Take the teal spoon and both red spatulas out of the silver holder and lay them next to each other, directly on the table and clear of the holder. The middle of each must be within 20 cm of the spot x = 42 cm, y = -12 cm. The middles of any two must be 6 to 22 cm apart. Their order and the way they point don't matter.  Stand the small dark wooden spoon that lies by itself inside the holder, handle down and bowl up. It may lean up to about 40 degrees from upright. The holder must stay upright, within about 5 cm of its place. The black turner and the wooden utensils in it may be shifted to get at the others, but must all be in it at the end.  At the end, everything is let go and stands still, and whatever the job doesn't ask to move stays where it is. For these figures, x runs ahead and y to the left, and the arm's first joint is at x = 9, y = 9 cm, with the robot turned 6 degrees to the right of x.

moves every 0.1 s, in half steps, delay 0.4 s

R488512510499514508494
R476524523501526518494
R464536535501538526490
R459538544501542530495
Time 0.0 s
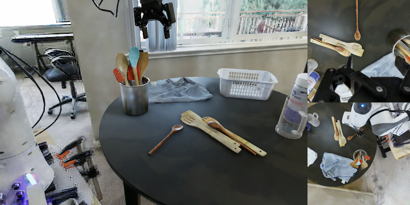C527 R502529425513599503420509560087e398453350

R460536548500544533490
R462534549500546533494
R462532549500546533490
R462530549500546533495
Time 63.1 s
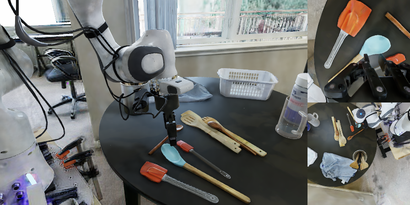C527 R514603381513598484494517598026e430458360

R504516579500452533500
R502516581500452535500
R502516581500454535500
R503512560501468526500
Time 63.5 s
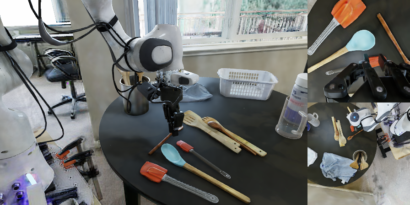C527 R515602392505598483467518593026e434459362

R502510557501472526500
R499508551500472524500
R498506549500472524500
R499502539501480518500
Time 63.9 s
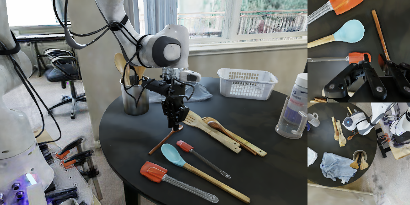C527 R516604402497598482443514581026e442463363

R498502535501484516500
R499500529499484516500
R499498529498484514500
R499498529498486514500
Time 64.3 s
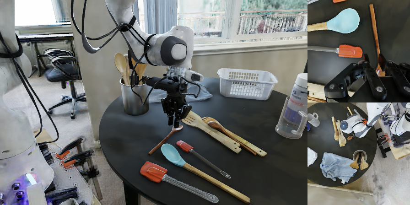C527 R517606409491598480431508572026e448467364

R499498527498486514500
R498498525498486513500
R500498522498488513500
R499496516500490510500
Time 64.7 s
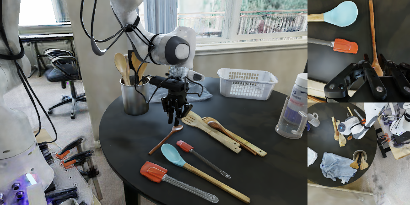C527 R517607413488597480425505566026e451470365

R500496510499494508500
R499494504499496506500
R498494502499498506500
R496492503
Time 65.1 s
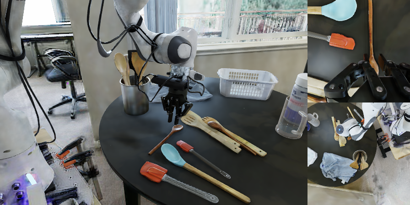C527 R517607416486597479421502561026e453472366

R496492503
R498494502
R498496502
hold
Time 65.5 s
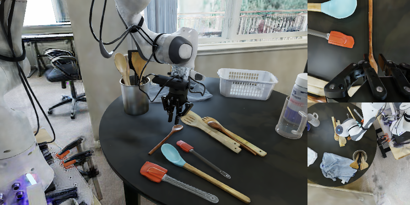C527 R517607416485597479420501560026e454472367

hold
hold
hold
hold
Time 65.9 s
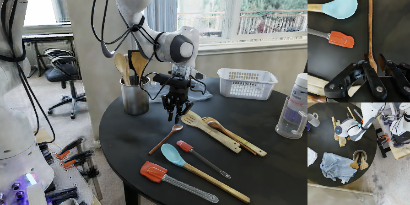C527 R517606417484596477419500559026e455473367

hold
hold
hold
hold
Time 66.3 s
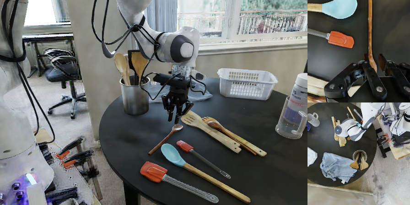C527 R517607417483596478420500559026e455473367

R493520495
R490538490
R487550486
R489554486
R498544486
R502538486499500492500
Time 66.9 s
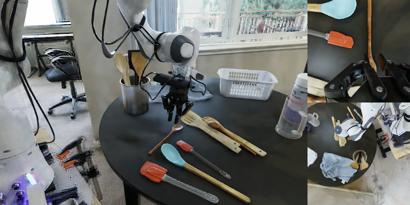C527 R516607417482596478420499560026e455473366

R506532487496500490500
R506530487496500490500
R504528487496500490500
R504530487496500490500
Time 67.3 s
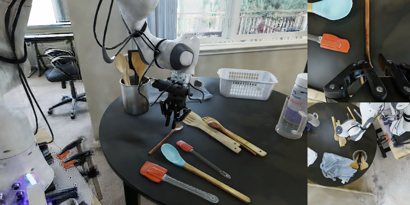C527 R514613416479596479420496560026e458475366

R504530487496500490500
R504528489496500490500
R505522491496500490500
R505516491496500489500
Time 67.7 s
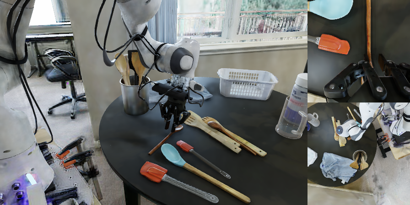C527 R514616415479596479420495560026e459477366

R505512493496500489500
R507510493496500489500
R507510493496500490500
R507510493496500490500
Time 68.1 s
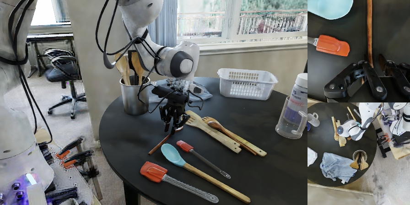C527 R513618414479595479420495560026e460478366

R503508493497500492500
R499504496499500494500
hold
R499496496
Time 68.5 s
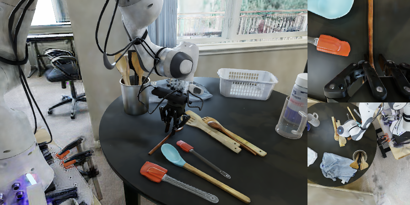C527 R514619414480596479420497560026e460478366

R501492496
R501492496
R502492498
R500494498
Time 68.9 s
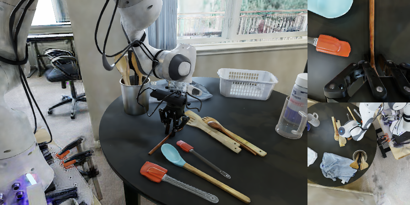C527 R514621414483596479420499560026e460478366

hold
hold
hold
hold
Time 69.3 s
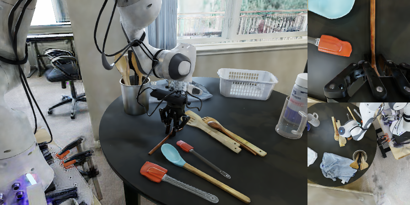C527 R514620414483596478420500560026e460477366

hold
R498502500500500502473
R498502500500500502473
R498502500500500502476
R500502500500500502485
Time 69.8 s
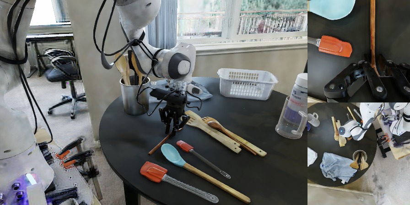C527 R514620413484596478420500560026e459477366

R500502502500500500489
R500502502500500500489
R500502502500500500489
hold
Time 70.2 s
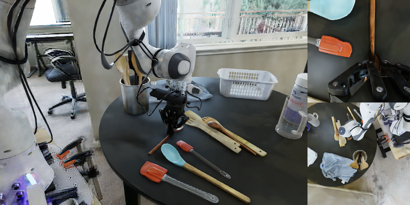C527 R514620413484596478420500560011e459477366

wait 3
R502456510510492498490
R503410518522484496490
R488370537533476494490
R473346543539472491490
R455344544541470489490
R445350544540468487490
R440358541540468487490
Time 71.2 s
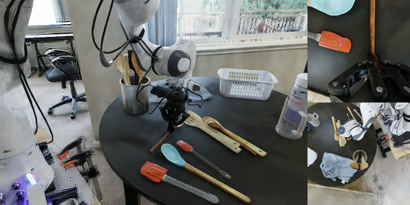C527 R515615417484597483418497557011e457474365

R444364538540468485490
R448366538538468483490
R452368537537468481490
R448370540535468482490
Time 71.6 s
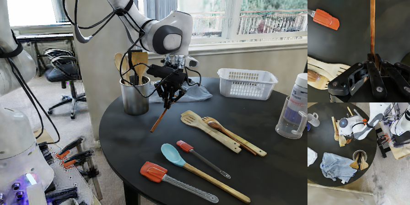C527 R510593428487599505410486542011e440463362

R445370546535468482490
R441380557538468483490e369498519
R435390568540468483490e393502503
R435414570536470487490
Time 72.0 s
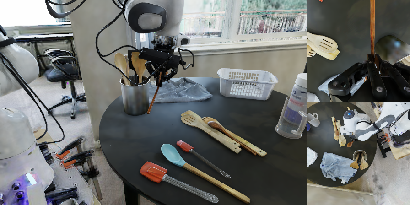C527 R503573438489595528405482524011e418455368

R437436568535472490490
R440452565531476492490
R443464567529478493490
R443472569529478493490
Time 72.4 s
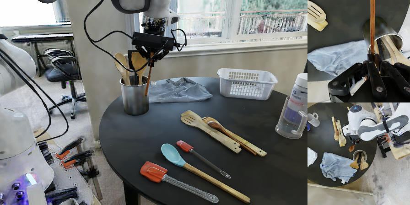C527 R495555449491589545401487506011e400455371

R445476567527478493490
R458482550521484494490
R465484543519486495490
R470486538517488495490
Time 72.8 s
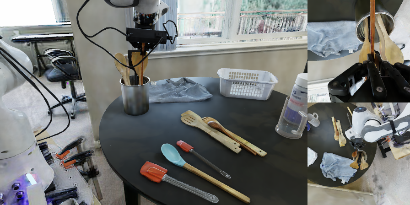C527 R486547460488581557401491492011e394455370

R474488535517490495490
R477490530516492497490
R482492525514492498490
R485494521510494496490
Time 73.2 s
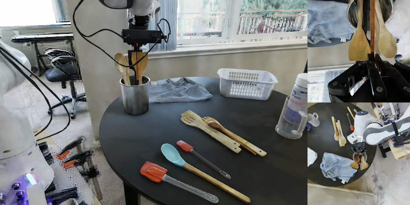C527 R479544469484575564402494483011e392455370

R489496520510494496490
R489496520510494498490
R489496520510496498490
R491496520510496498490
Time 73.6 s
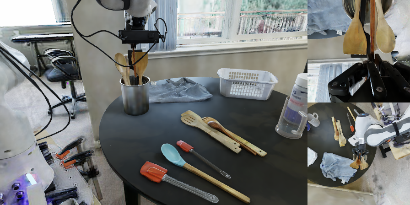C527 R475542473482571568402497478011e392455369

R493500516508496499490
R496502511
R499502508
R501502508
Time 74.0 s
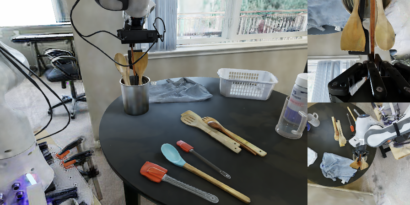C527 R474541476481569570403498476011e392455369

R501502508
R501504506
R501504504
R501504504
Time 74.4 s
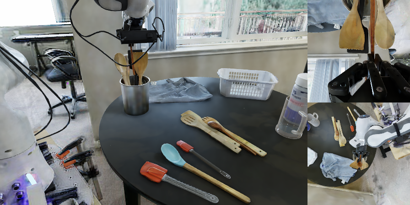C527 R473541477481568571403499475011e392455369

hold
hold
hold
hold
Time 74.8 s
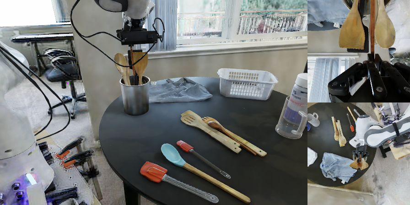C527 R473541477480567572403500474010e392455369

hold
hold
hold
hold
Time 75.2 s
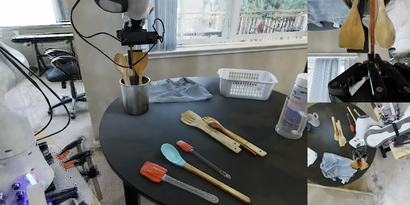C527 R473541477480567572403500474010e393455369

R503528495
R505558493
R505580491
R504598487
R504602487
R504598489
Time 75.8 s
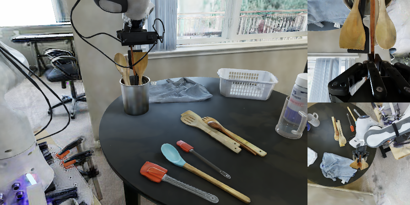C527 R473543478481567572403500474010e394455369

R506598489
R506596489
R506590489
R505566493
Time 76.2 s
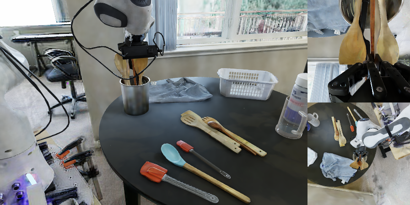C527 R473556476482567572403500475010e401454370

R505556493
R505546495
R505540495
R503536495
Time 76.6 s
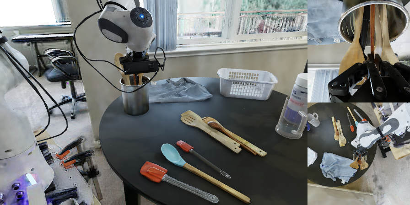C527 R474569474481567572403500475010e411455371

R504530497
R504526497
R504522497
R504520499
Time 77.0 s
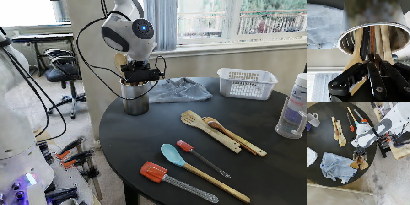C527 R475577473481567572403500475010e418456371

R504518499
R504516499
R504510501
R504504501
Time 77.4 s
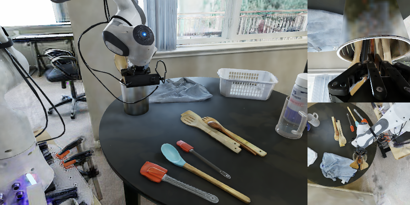C527 R475581472481567572403499475010e422457371

R505500503
R507498503
R507498503
R507498503
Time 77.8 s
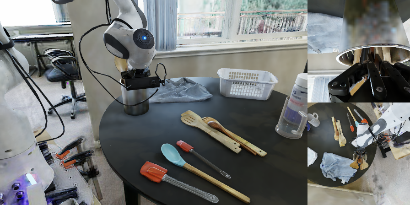C527 R475583471481567571403499475010e425458371

R505498503
R503498504
R501498504
hold
hold
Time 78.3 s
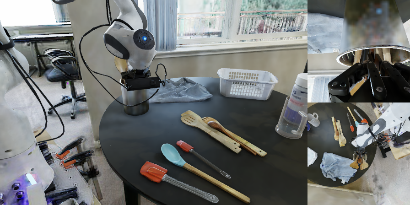C527 R475584471481567572403500474010e425458371

hold
hold
R500500498500500500519
R500500498500500500519
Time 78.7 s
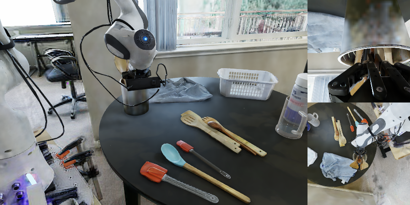C527 R475583472481567572403500474010e426458371

R500500498500500500519
R500500498500500500512
R498500500
hold
hold
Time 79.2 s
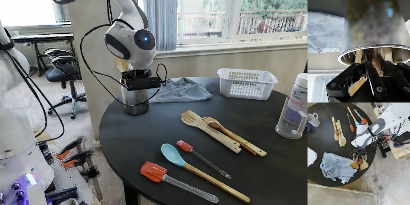C527 R475583472481567572403500474022e426458371

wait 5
R505468473
R513436445
R519404422498500500528
R517386403494500499528
R510378397489500498540
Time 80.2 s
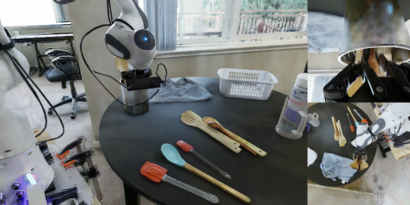C527 R475583472481566572403500474030e425458371

R500378396487502498540
R490416419488502500538
R482454442488502500529
R477488461488502502521
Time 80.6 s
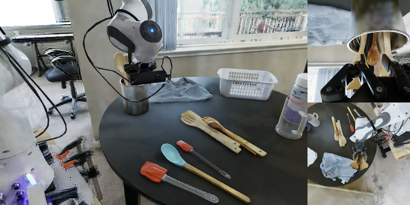C527 R481571465480563575403501474045e415455369

R479504471489500504512
R484508476491500506500
R486506480491500506500
R491502483494500503500
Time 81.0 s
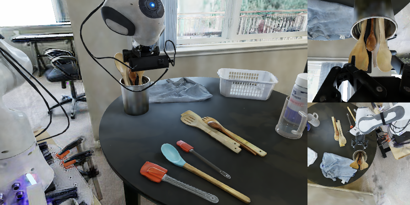C527 R482557457482564575403503475079e400454369

R496498489
R497496492
R498498498
hold
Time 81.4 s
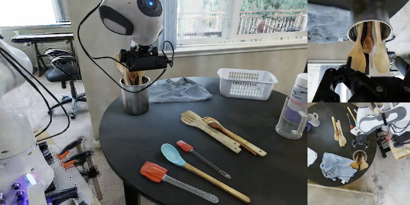C527 R480558455481566573403500474087e397454369

hold
hold
hold
hold
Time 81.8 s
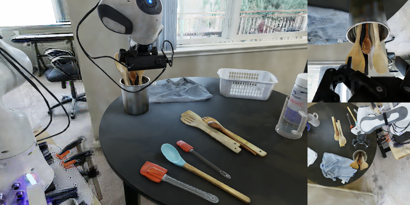C527 R480558454481567572403500475087e396454369

hold
hold
hold
hold
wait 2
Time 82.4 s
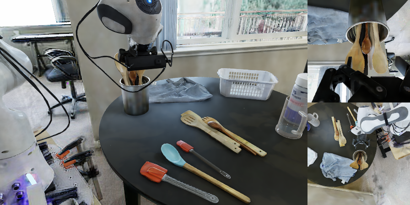C527 R480558454481567572403500474087e396454369

hold
hold
hold
hold
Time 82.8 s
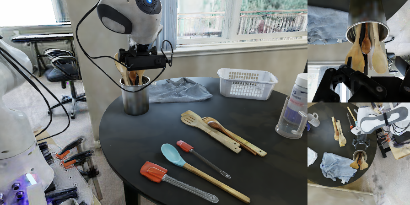C527 R480558454481567572403500474087e396454369

done
